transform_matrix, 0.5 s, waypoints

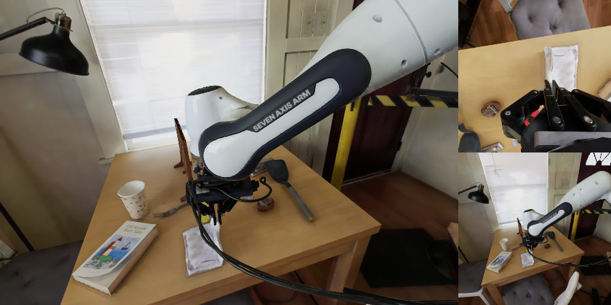R 709 81 110, 1 0 -100, 81 59 1, 9. Camera 469 435 536, 42 -78 -47, -89 -45 -6
matrix: -0.587 0.810 0.005 0.709 0.810 0.587 0.002 0.081 -0.001 0.006 -1.000 0.110; gripper: 0.009

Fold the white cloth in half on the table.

matrix: -0.585 0.811 -0.006 0.750 0.811 0.585 0.001 0.109 0.004 -0.004 -1.000 0.106; gripper: 0.000
